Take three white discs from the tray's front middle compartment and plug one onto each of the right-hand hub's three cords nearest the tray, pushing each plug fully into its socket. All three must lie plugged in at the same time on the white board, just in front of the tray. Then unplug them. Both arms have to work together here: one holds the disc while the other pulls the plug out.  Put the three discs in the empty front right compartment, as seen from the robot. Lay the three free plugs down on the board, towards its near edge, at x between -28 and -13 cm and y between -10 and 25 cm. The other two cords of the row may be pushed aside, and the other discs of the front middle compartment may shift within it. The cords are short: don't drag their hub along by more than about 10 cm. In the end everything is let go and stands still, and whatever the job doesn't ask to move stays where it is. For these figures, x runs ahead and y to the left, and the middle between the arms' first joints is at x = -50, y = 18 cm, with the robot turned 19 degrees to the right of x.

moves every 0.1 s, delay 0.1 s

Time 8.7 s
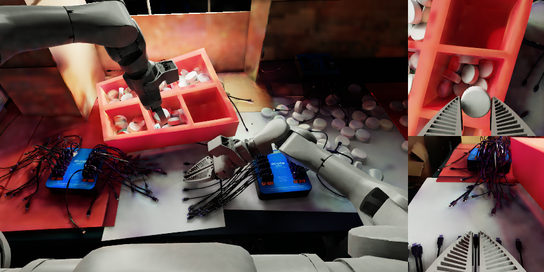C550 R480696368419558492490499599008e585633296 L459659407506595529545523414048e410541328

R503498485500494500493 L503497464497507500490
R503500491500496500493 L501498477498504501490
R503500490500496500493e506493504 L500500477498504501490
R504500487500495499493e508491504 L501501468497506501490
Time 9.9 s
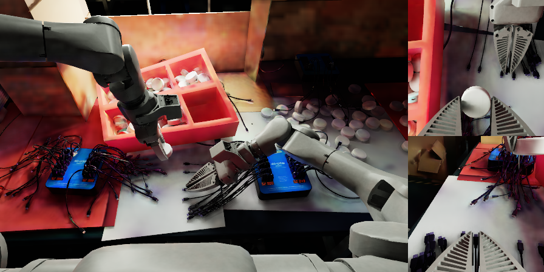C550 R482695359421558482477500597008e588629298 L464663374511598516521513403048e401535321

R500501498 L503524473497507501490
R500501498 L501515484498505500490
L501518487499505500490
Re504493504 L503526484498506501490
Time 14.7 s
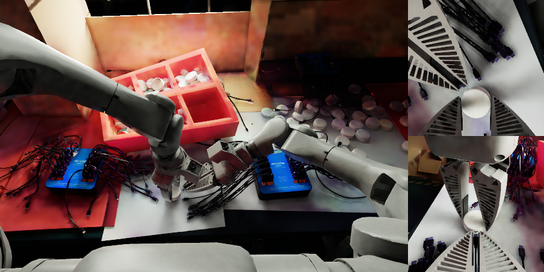C550 R480695358420558482477500597008e590626300 L469695357496599510465508407048e423548334

hold
R498501500
R496502500
R493501499
R492500498
R492500498
R493499497
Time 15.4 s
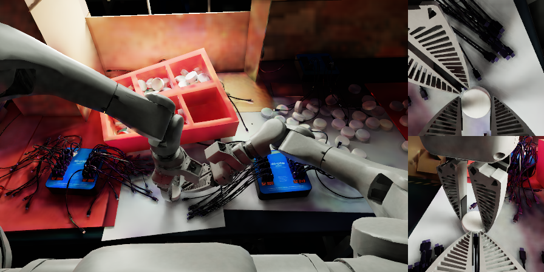C550 R478696358421558482478500598008e589626301 L469695357496599510465508407048e423548334

R494499498
R494499498 L502500501
R493499497 L503499501
R495499498 L504499501
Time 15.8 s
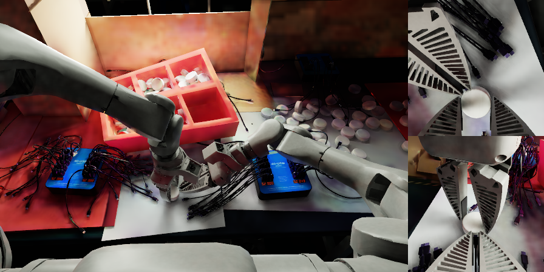C550 R476696358421558482478500597008e589626301 L468695357495599509465507406048e423548334

R497499499 L503500501
R499499500 L503500501
R502499500 L503499501
R502499500 L503499501
L503499501
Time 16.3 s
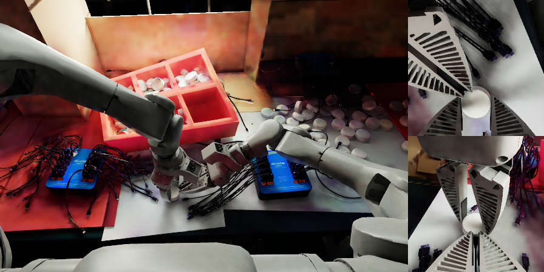C550 R476696358421558482478500597008e589627301 L469695357495599509465507407048e423548334

L502499501
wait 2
R500499500500500500514
R500499500500500500508
R500499500500500501505
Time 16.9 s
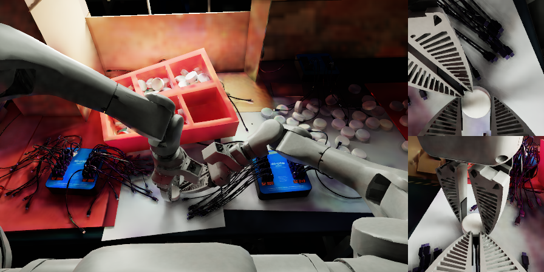C550 R476696358421558482478500597012e589626301 L469695357496599509465507407048e423548334

hold
hold
hold
R503496499
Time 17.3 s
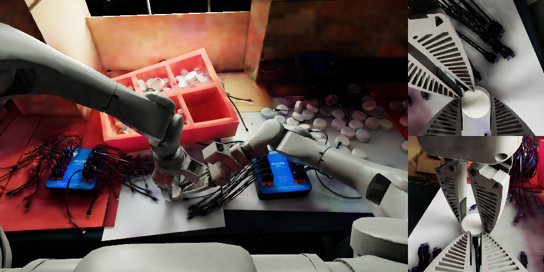C550 R477696358421558482478499598015e589626301 L469694357496599510465508407048e423548334

R507493500
R508491502 L499504500
R508491503 L499506500
R505493503 L498508499
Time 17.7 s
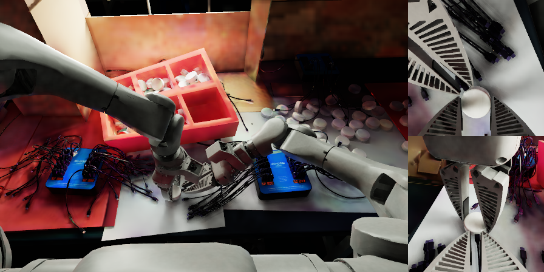C550 R480694358421558482478500597015e590625300 L470695357496599510465508407048e423548334

R501495503 L498509500
R499496502 L498507500500500500514
R499496502 L498504499500500500508
R499496502 L498502499500500500505
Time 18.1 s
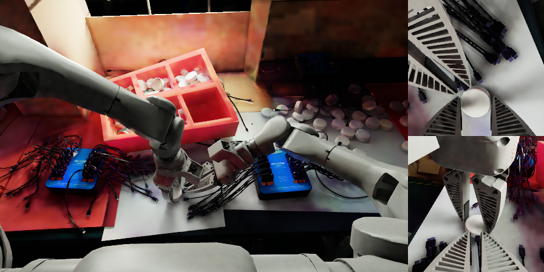C550 R481694358421558482478500597015e591625300 L470697358496599510465508407052e423550335

R499497502 L498502499
R499498501 L497502499
L497502499
L499501499
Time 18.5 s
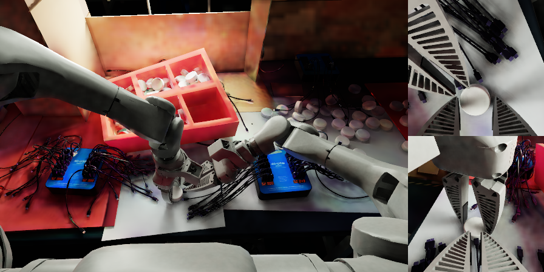C550 R480693358420558482478500597015e591625300 L469697358497599510465508407055e423550335

hold
L500487499
L500474499
L499466508500497497511
L498465515499494494511
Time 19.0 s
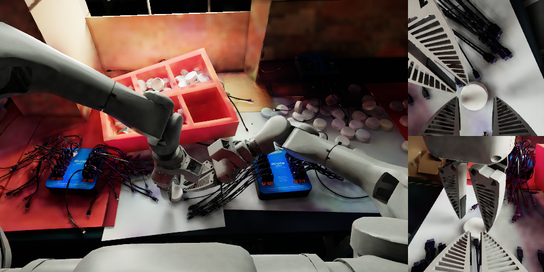C550 R480693358420558482478500597015e591625300 L469691357497599510465508407057e421546333

L499476511499495494507
Re502495503 L499477515500494493500e471494489
Re502495504 L498474519499492490500
R501500502 L497475521500492490500
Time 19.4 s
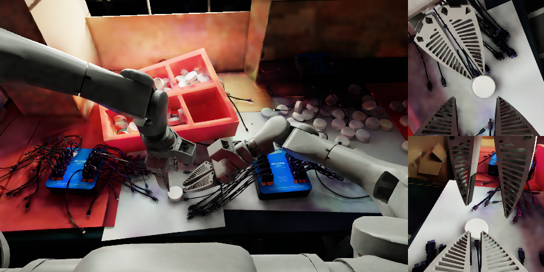C550 R480692358420557482478500597015e591624301 L468681363506599509473510404064e411541328

L496474524500492490500
R500502499 L496472525499491489500
L496475523499491490500
L495478525500491490500
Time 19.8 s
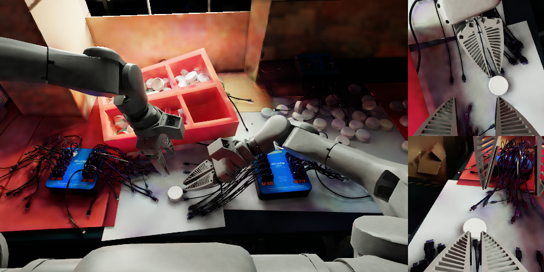C550 R480692359420558482478500597015e592624301 L467671371519598510486512402064e399540322

L497477528499490488500
L498481522499492490500
R502500510500503500507 L497485524499492490494e482513492
R503500519500506500507 L497485529499491488494e482517493
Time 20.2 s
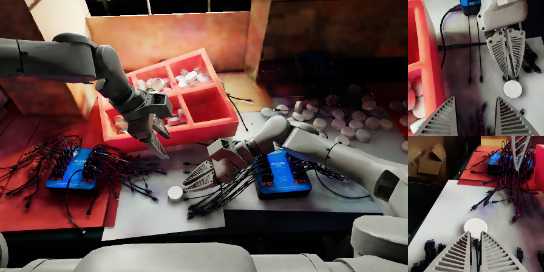C550 R480693359420557482478500598016e592624301 L465664381532594512499513401063e392541318

R503500517500505499500 L493492524499492490500
R503500518500505499500 L495495525498492490500
R502499522500506500500 L497494531498491488500
R502499519500506500500 L496497527499492490500
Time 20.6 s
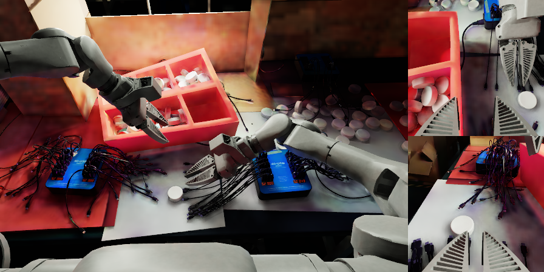C550 R481692366419558488485499599021e591623302 L463660392544588516512512401058e387547316

R502499518499506500500 L496500527499493491500
R503500520499506499500 L496500532498492489500
R503501519500506499500 L496502529498492490500
R502499520500506500500 L498505529499492489500e501525507
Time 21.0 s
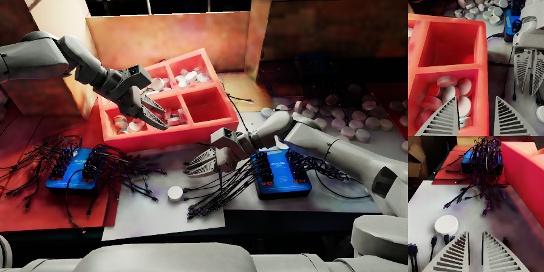C550 R482692374419558495493499600021e590624303 L461660405554582521525508403058e387553318

R503500523499507500500 L501506532499491487500e502529509
R503500517499506500500 L498511520497493491500
R501500516500505500500 L504514514498497496500
R501502516500506499500 L511511517
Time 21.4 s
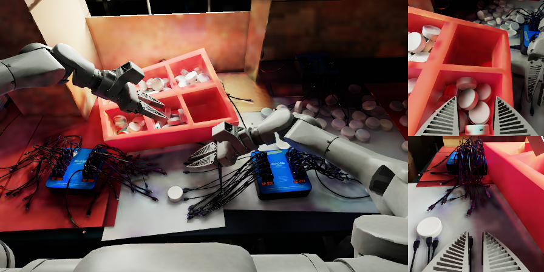C550 R483692382418557502502499600021e589624304 L459663416562574526535504406058e388562322

R501502514500506499500 L511512515
R500501507 L508506508
R498503502 L509504504
R497504500 L509504505
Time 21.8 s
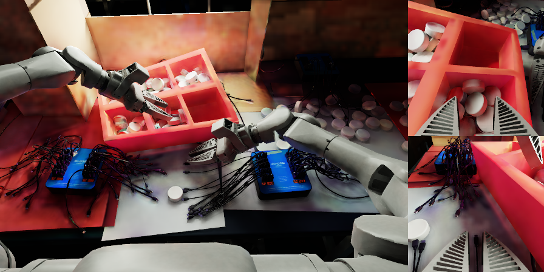C550 R483692386419558507507498600021e589624304 L462667421562574526535503407058e394565326

R498505500 L509505505
R499505500 L508504504
R499505500 L508503503
R499505500 L507501503
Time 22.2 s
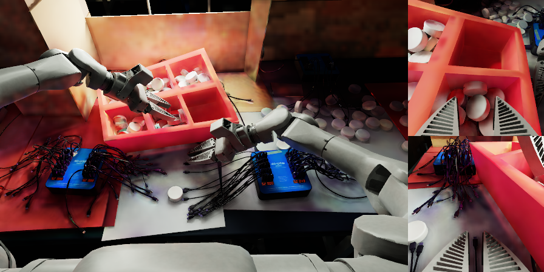C550 R481692387419558507508499600021e588624304 L464670422562574526535503407058e397567328

R499505499 L506501503
R499504499 L505500503
R499504500 L506501502
R500504500 L506500502
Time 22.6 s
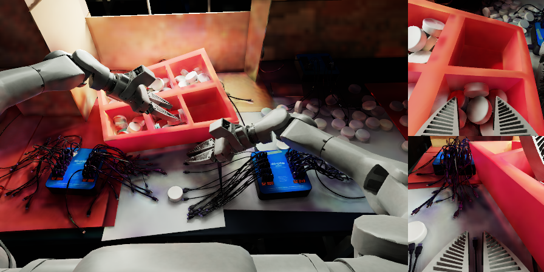C550 R481693387418558507508499600021e587625305 L465672423562574526535503407058e399569329

R500504499 L504498501
R500503499 L503497501
R500503499 L503497501
R501503499 L503497501
R501503499 L502496501
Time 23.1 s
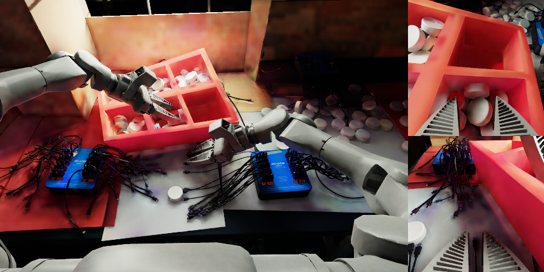C550 R481693387419558507508499600021e587625305 L466672424562574526535503406058e399569330

R501502499 L501498500
hold
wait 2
R497506500499498500500 L508507502
R495510500499496500500 L516514505
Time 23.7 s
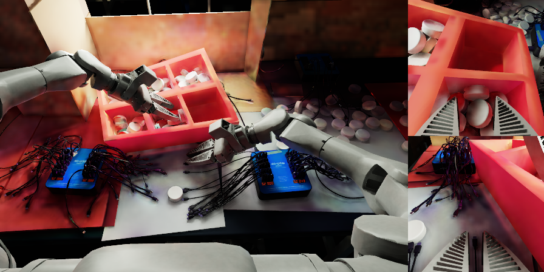C550 R481695387419558506507500600021e586625305 L467672424563573526535503406058e400569330

R493506501500497501500 L515515504
R494503502 L510512503
R497502500 L505508503
R498502500 L504505502
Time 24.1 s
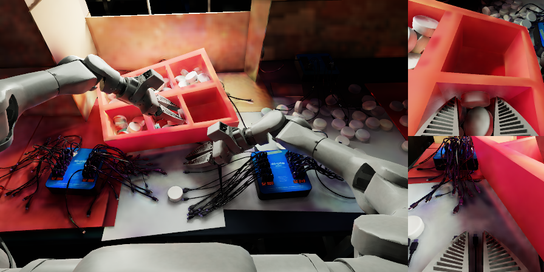C550 R479698387419558504505500600021e583626307 L472677425563573526535503406058e404573332

R499502500 L502503502
R499501499 L500501502
R499501499 L500500501500499499492
R499502499 L500500501500499499492
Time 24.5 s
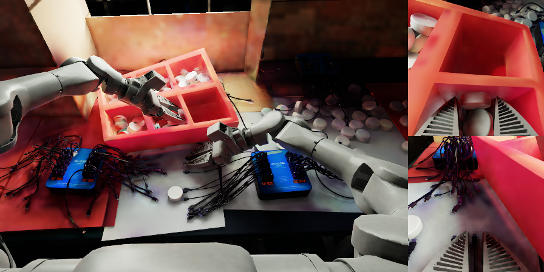C550 R479698388419558504505500600021e582627307 L472678426563573526535502406056e405573333

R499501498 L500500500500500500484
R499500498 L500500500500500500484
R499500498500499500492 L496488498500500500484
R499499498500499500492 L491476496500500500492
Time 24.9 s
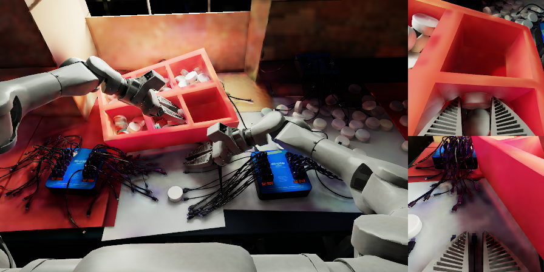C550 R479699388419558504505500600019e582627307 L472677425563573526536502407046e405573332

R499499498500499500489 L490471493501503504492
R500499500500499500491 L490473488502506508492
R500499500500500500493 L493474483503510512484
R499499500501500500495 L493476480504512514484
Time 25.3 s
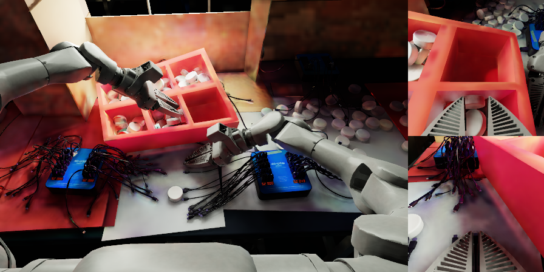C550 R479699387419558503504500600008e582627307 L470667421559577523529506405033e400564330

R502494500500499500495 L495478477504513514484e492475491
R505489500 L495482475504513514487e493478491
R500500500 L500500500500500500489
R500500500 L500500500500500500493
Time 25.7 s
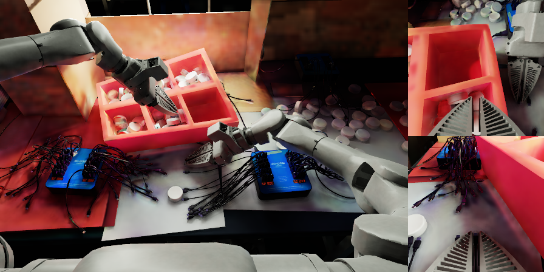C550 R480698386419558502502500600008e583626307 L470659414550585518512514402005e398555327

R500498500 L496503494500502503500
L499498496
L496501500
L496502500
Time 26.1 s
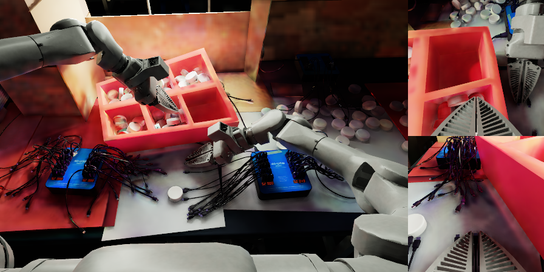C550 R480698386419558502503500600008e583626307 L470659413549585518511514402000e398555327

L496502500
L492508507501495497540
L490514514501489492540
L491517515501487489540
L492516513501489489524
L495511507501493493513
